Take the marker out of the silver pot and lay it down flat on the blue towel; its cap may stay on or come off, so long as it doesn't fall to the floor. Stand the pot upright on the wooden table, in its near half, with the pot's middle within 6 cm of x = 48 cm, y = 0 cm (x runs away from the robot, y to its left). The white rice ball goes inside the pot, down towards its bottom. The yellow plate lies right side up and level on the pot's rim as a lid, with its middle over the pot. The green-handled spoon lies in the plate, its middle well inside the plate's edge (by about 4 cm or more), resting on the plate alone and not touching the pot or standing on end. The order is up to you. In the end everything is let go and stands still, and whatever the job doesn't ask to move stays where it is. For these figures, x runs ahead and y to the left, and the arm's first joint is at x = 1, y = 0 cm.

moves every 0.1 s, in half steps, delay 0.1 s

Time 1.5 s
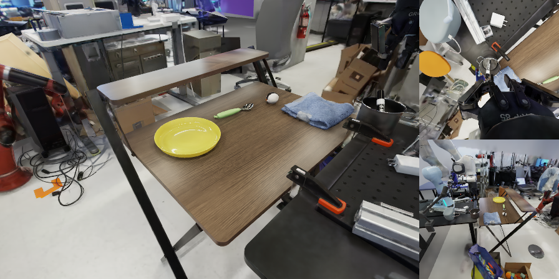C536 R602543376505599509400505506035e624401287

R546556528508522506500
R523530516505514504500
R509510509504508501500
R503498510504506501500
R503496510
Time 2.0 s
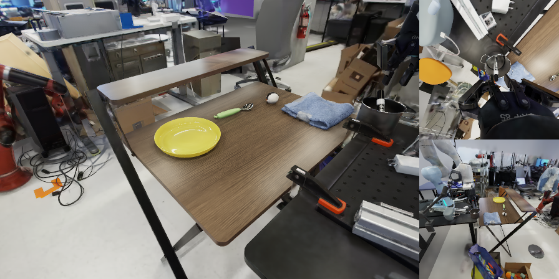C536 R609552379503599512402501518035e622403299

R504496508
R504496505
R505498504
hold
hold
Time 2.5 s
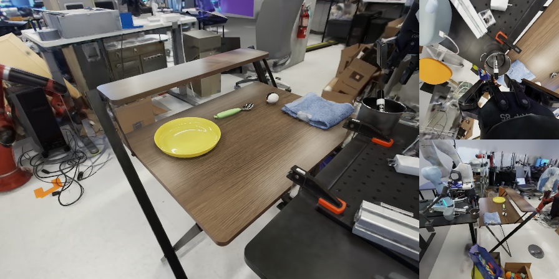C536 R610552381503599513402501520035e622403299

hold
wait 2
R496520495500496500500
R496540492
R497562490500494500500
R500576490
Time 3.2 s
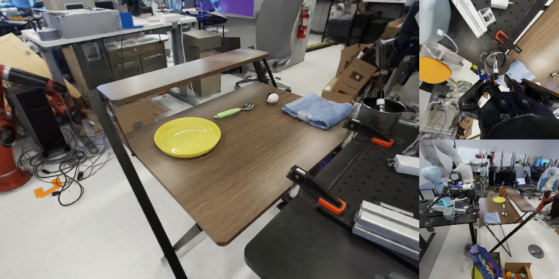C536 R609553381503599514402500518035e621403301

R501564491
R502558497
R503550502
R506544509
R507536510
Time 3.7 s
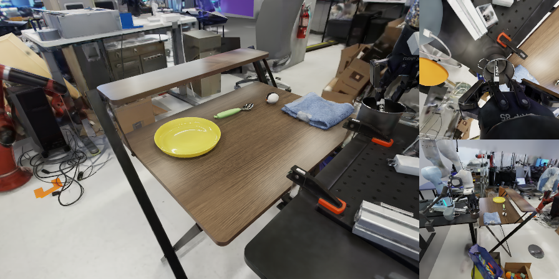C536 R609563379502599514401500517035e619406311

R505532511
R503528510
R501526508
R501526506
R501526506
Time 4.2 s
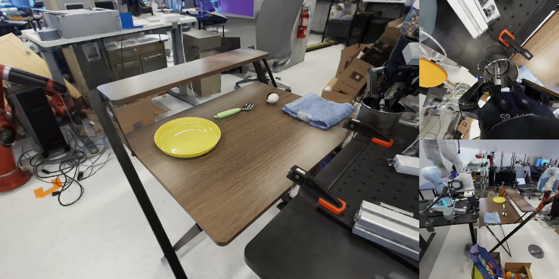C536 R609568380502599514401500517035e617409318

R503524507
R504518505
R504512505
R502508504
R502506504
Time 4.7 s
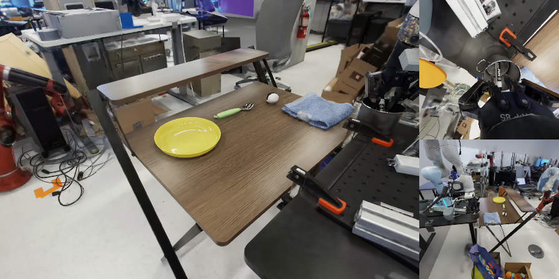C536 R609570380502599514401500517035e616411322

R502504504
R502504501
R502504501
hold
hold
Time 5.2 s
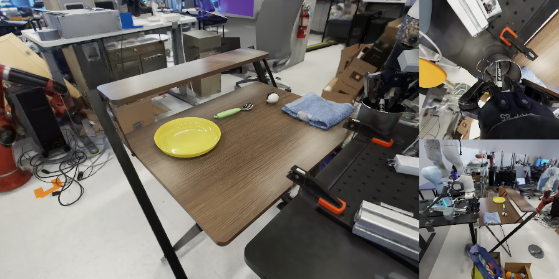C536 R610571381503599514401501517035e615411322

hold
hold
R500498500500500500465
R500498500500500500465
R500498500500500500468
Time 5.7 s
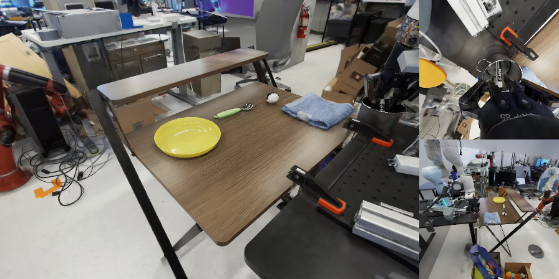C536 R610571381503599514401501517032e615411323

R500498500500500500477
R500498500500500500484
R500498500500500500484
R500468503500500500484
R501438506
R503396507
R507362507
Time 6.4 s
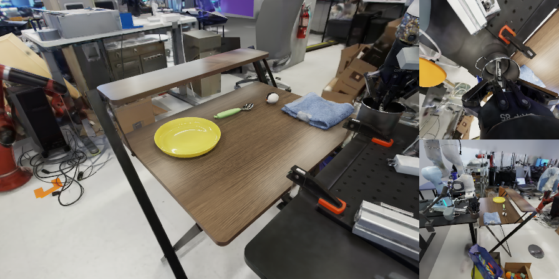C536 R609569382503599514401500517016e616410319

R503344512496498499490
R496340516494496501490
R460400545475496504490
R427462573457496508490
R396520603440496511490
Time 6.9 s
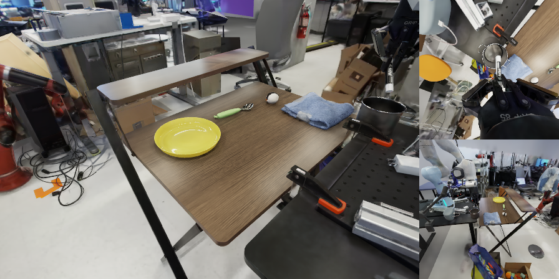C536 R608545389503600509402501519015e620404302

R380564626432494513490
R383608632426494514490
R389634627426494514490e443680772
R418614601446496513490e464658708
R439616582451498517490
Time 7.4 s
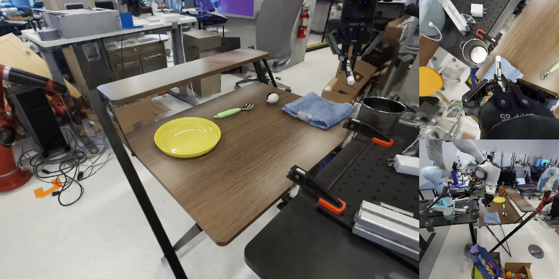C536 R591554405499595470402505518015e611417330

R459614550450500518490
R471596526460498518490
R474584519471498516490
R473564510482498514490
R470542503488498513490
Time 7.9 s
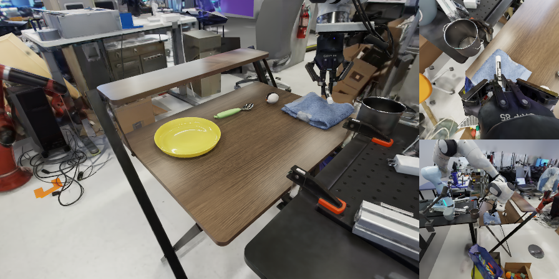C536 R588573413496587451402506517015e609441353

R471524499491500513490
R475514497493500513490
R476504495493500513490
R479498495493500513490
R479494495493500513490
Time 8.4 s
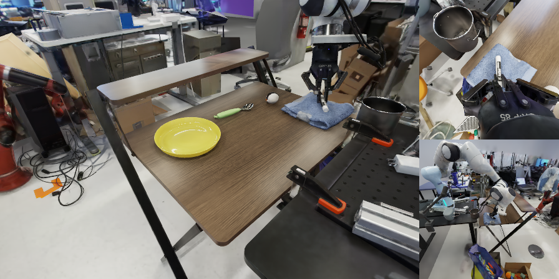C536 R587581414496586448402505516015e608448357

R479492492493500513490
R480492490493500513490
R480492490493500513490
R483494493496500509490
R491496496496500505490
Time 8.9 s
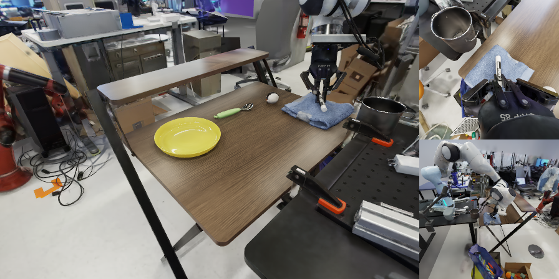C536 R585580414493585447401502516015e609449357

R495498496
hold
hold
hold
hold
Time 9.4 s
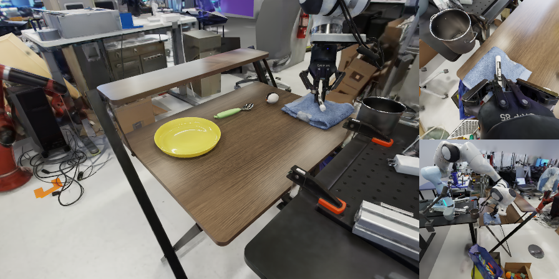C536 R584580413492584446401501516015e609449357

hold
R502500501500500500521
R502498501500500500521
R502498501500500500521
R502498501500500500513
R503474512502498501500
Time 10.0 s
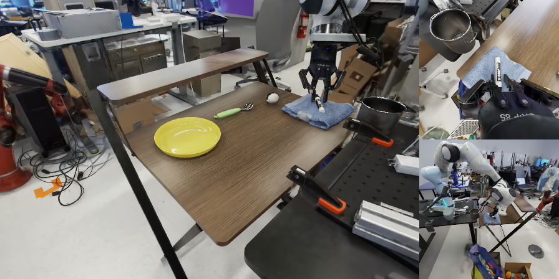C536 R584580413492584446401501516034e609449357

R505450523
R508402520516482502500
R512362514531466505500
R546362467542452503500
R577378420549446503500
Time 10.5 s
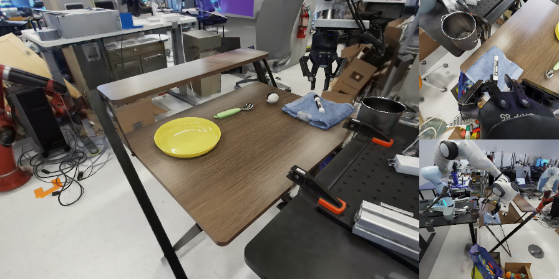C536 R585569419493587452400496508036e610442353

R607422372552442503500
R628460339552442503500
R643492305546442504500
R651518273540442502500
R631532274530450499500
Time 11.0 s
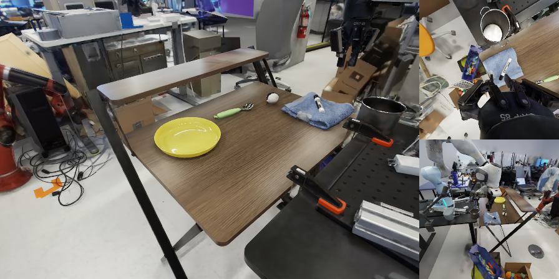C536 R601553414499599486404495472036e616416331

R605532295526458499500
R559514363520472500500
R527490431516482499500
R509478474513490499500
R504478495510492500500
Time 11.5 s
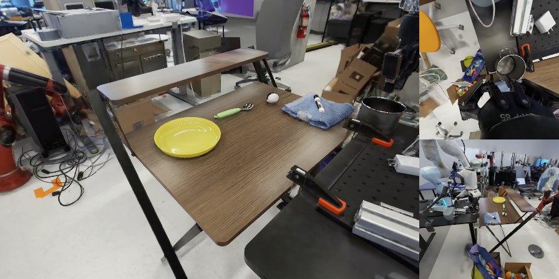C536 R617559386500600495411498454036e620407314

R501484498510494500500
R502488497508496499500
R502492494506498499500
R502494494
R501496498
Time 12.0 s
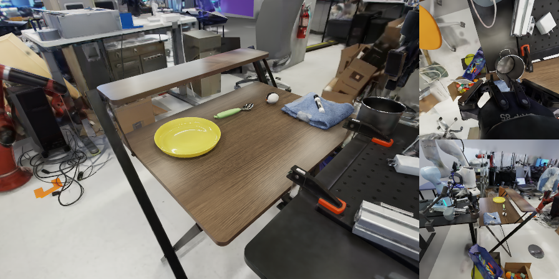C536 R617557386500600498412500453036e621406311

hold
hold
hold
hold
hold
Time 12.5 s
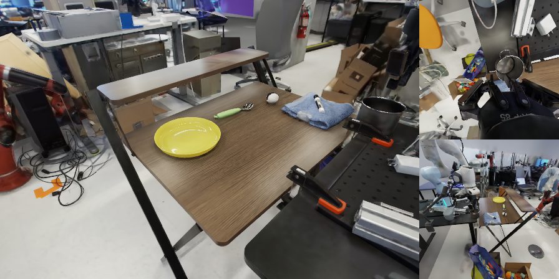C536 R617556386501600500412500452036e621405309

R506524495
R508544489
R508544489
R507554490
R505552496
R506552499
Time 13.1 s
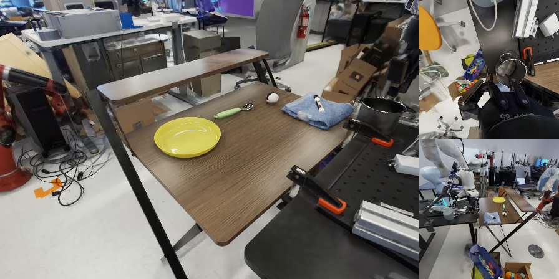C536 R618561384501600500412501452036e621406313

R504544501
R503540502
R502534504
R503532507
R503530507
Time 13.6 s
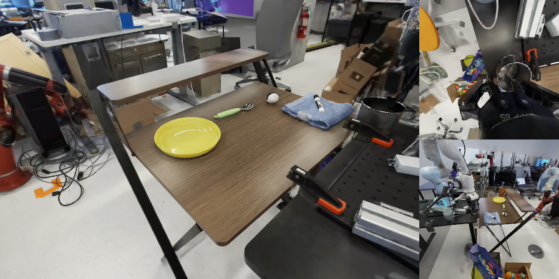C536 R618567383501600500412501452036e620409319

R501532508
R501532508
R500526510
R500520510
R500514510
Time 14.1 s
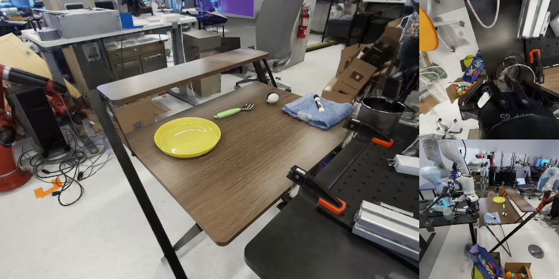C536 R618570382501600500412501452036e620410322

R500512510
R500510510
R501510508
R501508506
R500506503
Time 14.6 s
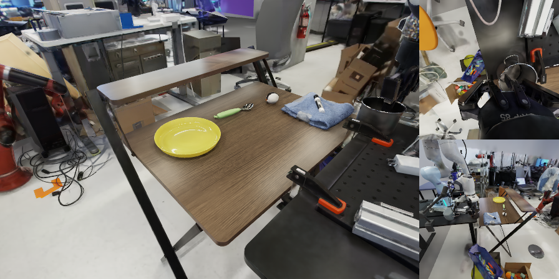C536 R619572383501600500412501452036e620411323

hold
hold
hold
R498498499
hold
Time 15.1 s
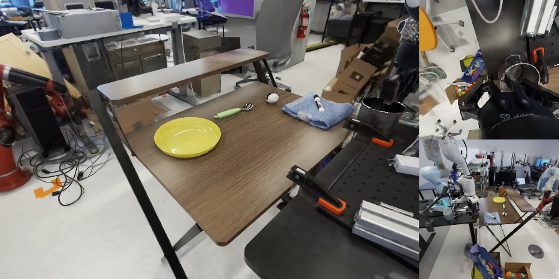C536 R619572384501600499412500452036e620412325

hold
hold
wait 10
R500498497500500500464
R500496497500500500464
R500496497500500500466
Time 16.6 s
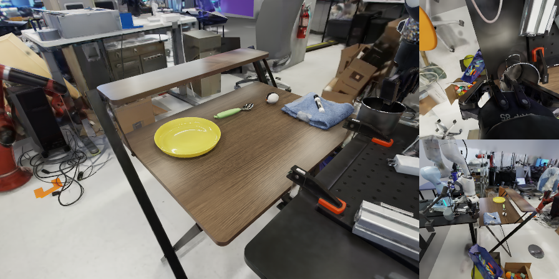C536 R619572384501600499412500452029e620412325

R498496499500500500476
R498496499500500500485
R498498499500500500494
R501472498500500500495
R501446498
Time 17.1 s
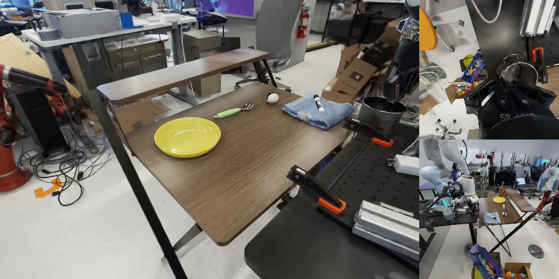C536 R619572384501600499412500452004e620412324

R501404498
R501370496
R468364489
R436370483
R388414474
